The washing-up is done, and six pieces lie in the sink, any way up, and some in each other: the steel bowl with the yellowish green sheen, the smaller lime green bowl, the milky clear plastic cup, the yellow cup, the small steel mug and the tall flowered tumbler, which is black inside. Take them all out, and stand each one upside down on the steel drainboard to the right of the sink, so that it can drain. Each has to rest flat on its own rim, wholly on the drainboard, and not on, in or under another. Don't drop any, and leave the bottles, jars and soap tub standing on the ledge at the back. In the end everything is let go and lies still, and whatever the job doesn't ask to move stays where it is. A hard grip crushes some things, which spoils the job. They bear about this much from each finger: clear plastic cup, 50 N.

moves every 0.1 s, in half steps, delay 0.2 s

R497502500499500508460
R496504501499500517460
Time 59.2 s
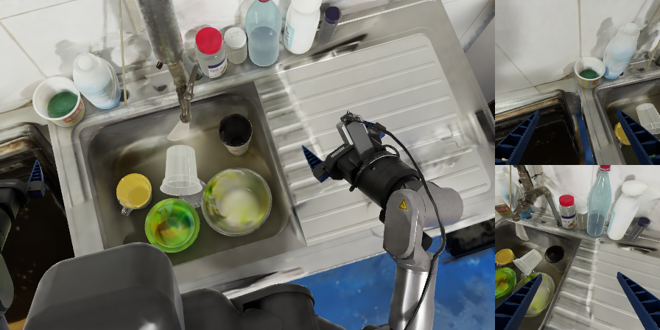C575 R538763339452557566580498560101e561741231 L380764322491557582600503509101e394762215

R494510502497500537460
R490512503497498552472
R490516506495500562484e488514523
R488516508493500566494e489512530
R491522505490498566500
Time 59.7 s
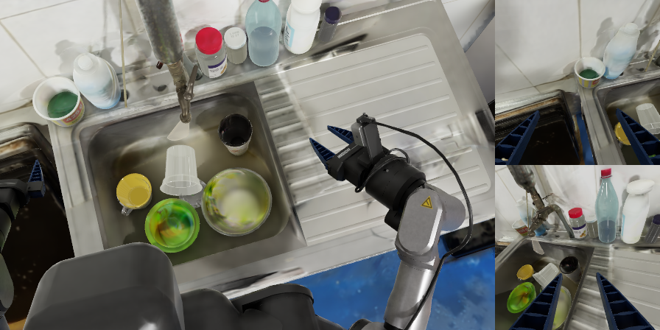C575 R535764339436541565576523561044e558745234 L380764322491557582600503509101e394762215

R487518506493498569500
R487516509494498568500
R485516510494498568500e485506565
R483514511492500567500e488500563
R481522506486500561500
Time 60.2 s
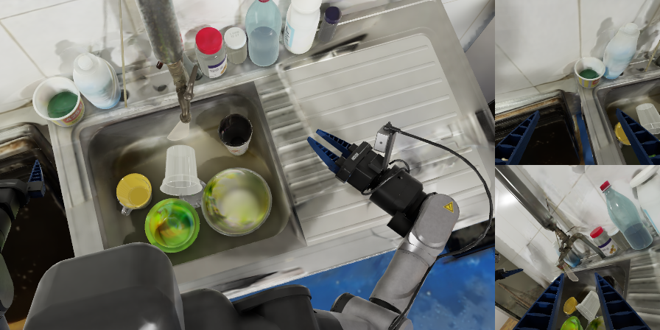C575 R532768340421499562546565560040e553749245 L380764322491557582600503509101e394762215

R471524506476508552500
R459538501461510544500
R448532494453518534500
R444526495445522525500e487508361
R437524488443522522500e496488372
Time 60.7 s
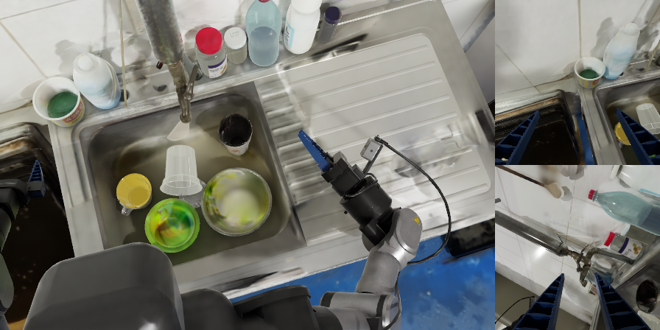C575 R526772342432475569513588545040e549751249 L380764322491557582600503509101e394762215

R433526483442518521500
R434524488443518519500
R434524490443520519500
R433524489443520522500
R431522490443518522500
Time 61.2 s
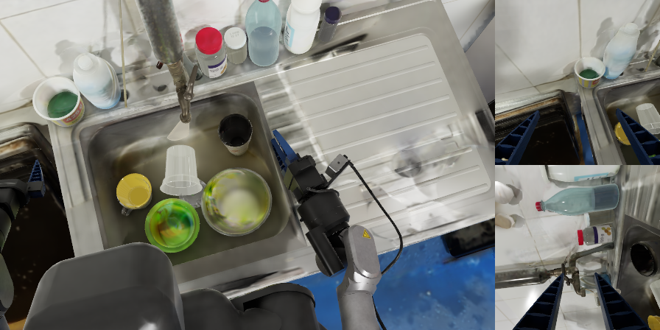C575 R511780343454509588493599486040e551747223 L380764322491557582600503509101e394762215

R430522491442516521500
R427520494443516519500
R426518497444516521500
R428514501446518522500
R432518500443516519500
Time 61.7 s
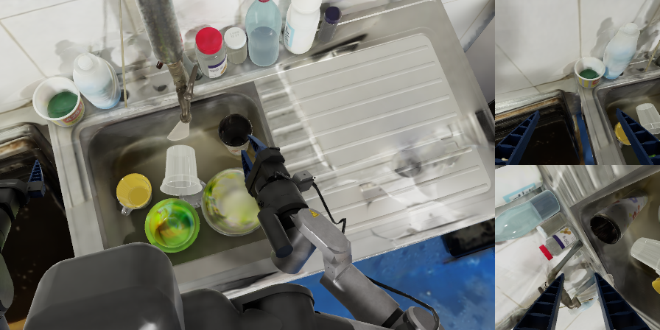C575 R496789342466550580467573440040e564738238 L380764322491557582600503509101e394762215

R435524497445514518500e471502608
R446544488444510514500
R451564476439502512500
R459580467438498511500
R464590460437496509500
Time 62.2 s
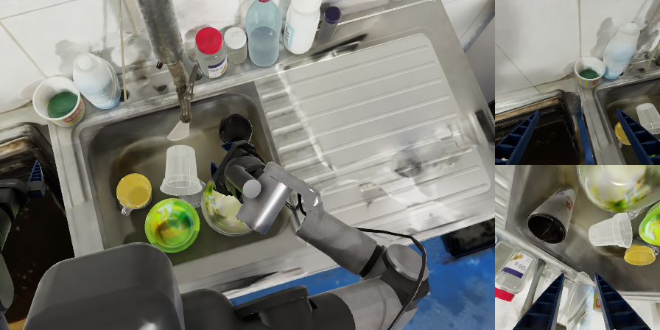C575 R481800337464581546448524418040e558739263 L380764322491557582600503509101e394762215

R464596457438494508500
R464596460441496508500
R466586466453498506500
R467576473464498504500
R474550485480500501500
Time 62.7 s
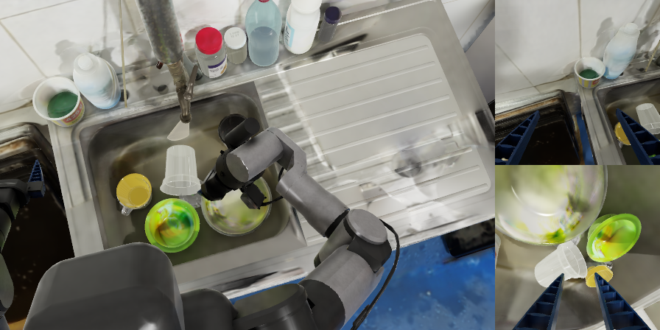C575 R472821326456590499452476415040e544741278 L380764322491557582600503509101e394762215

R482530494493502501500
R490512498
R496506498
hold
hold
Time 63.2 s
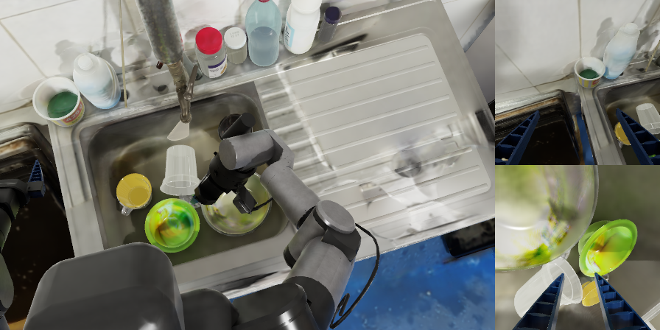C575 R467833322455588484453461420040e531745282 L380764322491557582600503509101e394762215

hold
hold
R490512495
R484528490
R474546485
R470558483501500502500
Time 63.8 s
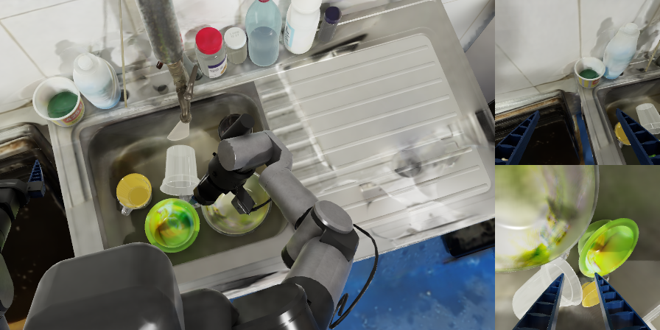C575 R465835321454588484453461420040e529745282 L380764322491557582600503509101e394762215

R471554485
R477546488
R482530494
R486520496
R494510500500500500460
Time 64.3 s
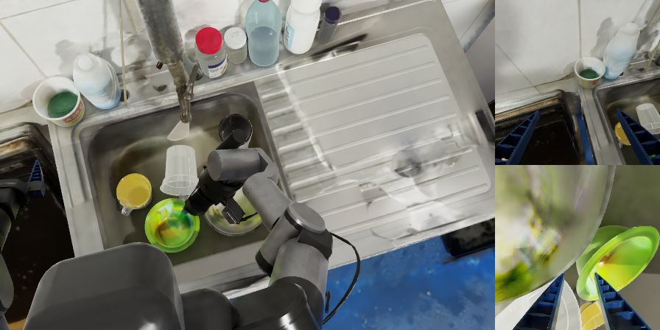C575 R459848318454587485454462420040e518748282 L380764322491557582600503509101e394762215

R497502503500500500460
R500500503500500500475
R498500501500500500494
hold
hold
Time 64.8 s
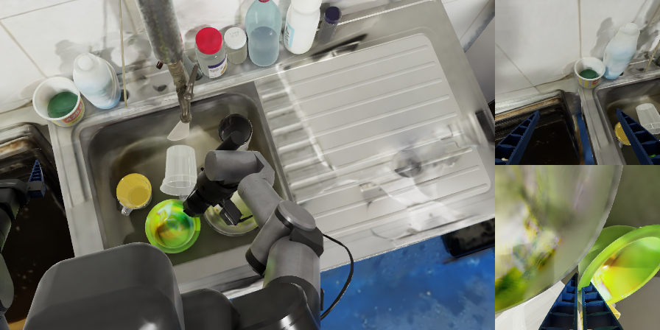C575 R458850318454587485454462420004e514748282 L380764322491557582600503509101e394762215

hold
R500492500
R500484500
R508468501503498497497
R514454501508496494497
R527432511520490486497
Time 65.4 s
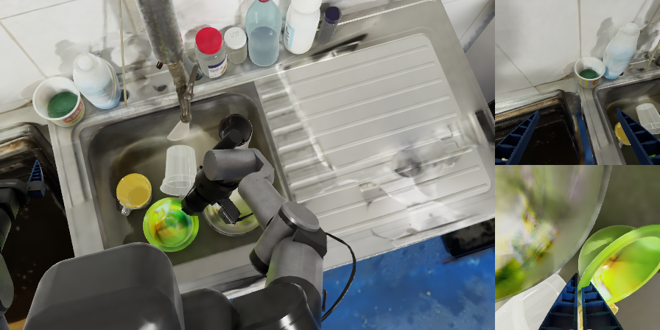C575 R457847319454587485454462420004e518747282 L380764322491557582600503509101e394762215

R541416518530484480497
R552400527542478472497
R558392532549476469497e571470495
R557386533551474467497e558470498
R558386532551478467497
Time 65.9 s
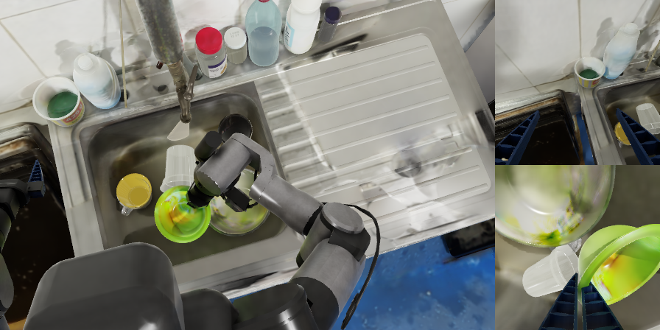C575 R466829324469595501457487411004e536744281 L380764322491557582600503509101e394762215

R558388535551476467497
R558386537551476467497
R561400548551486470497
R565414555552492474497
R575438570553502479497
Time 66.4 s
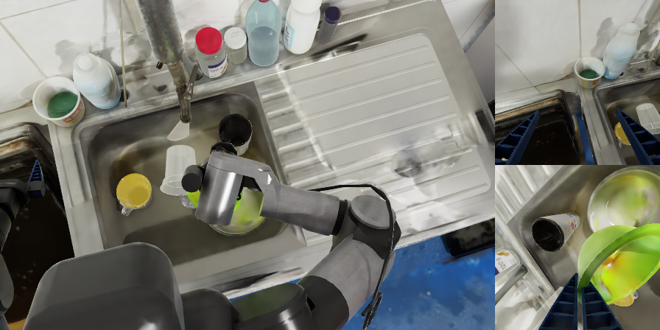C575 R482799334494590543481541411004e548735282 L380764322491557582600503509101e394762215

R584458581555512485497
R593478579554518486497e523518457
R599486576554520486497e511530454
R607496561551522483497
R615500552550524476497
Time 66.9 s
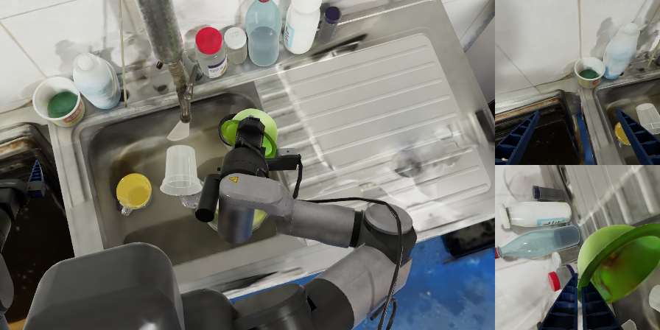C575 R503781357513552585488586450004e555733277 L380764322491557582600503509101e394762215

R617506542548524473497
R618504537549524471497
R604512530542522472497e447552484
R587518526535520476497e431550496
R560532515521514488497
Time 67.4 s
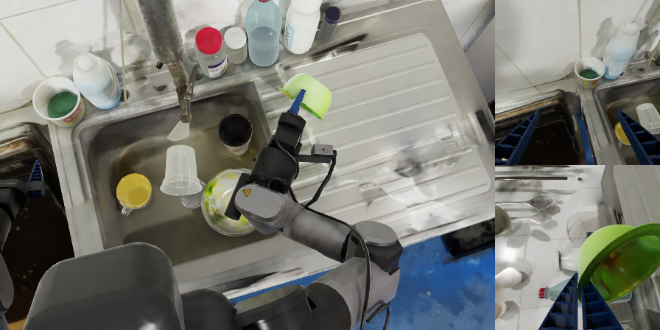C575 R532778370538502593502600497004e550741272 L380764322491557582600503509101e394762215

R533534511511508491497
R510526505506504495497
R501520502
R497510503
hold
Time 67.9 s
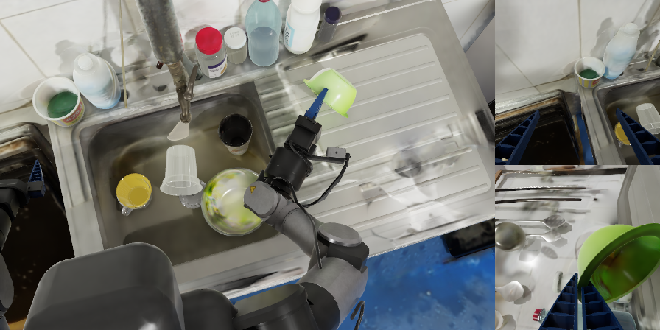C575 R543785373546485588511599511004e537749272 L380764322491557582600503509101e394762215

hold
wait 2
R499502498
R497506497500498497497
R497508497502500496497
R497510497
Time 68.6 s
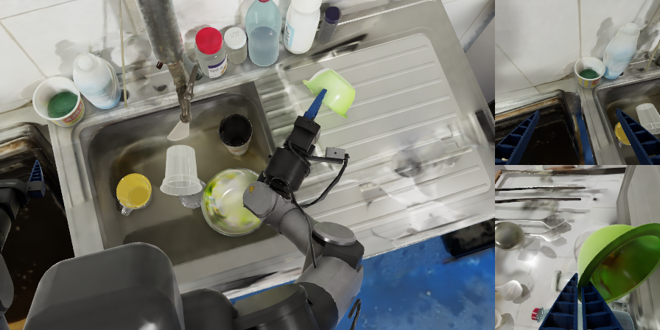C575 R543786374545484588511599512004e535750273 L380764322491557582600503509101e394762215

R495508497503500497497
R499504498
R500504500
R502506499
R499510498
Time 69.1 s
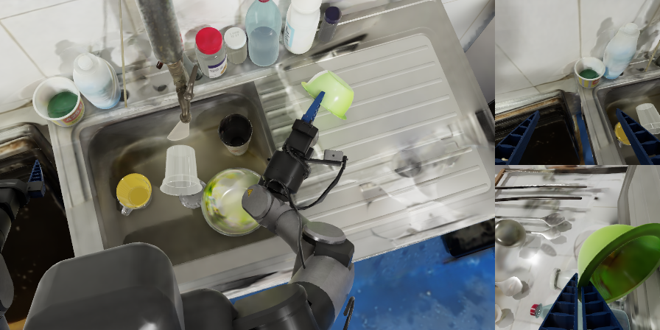C575 R542788373545482588514598513004e531751273 L380764322491557582600503509101e394762215

R499512498
R499514498
R500500500500500500497
hold
hold
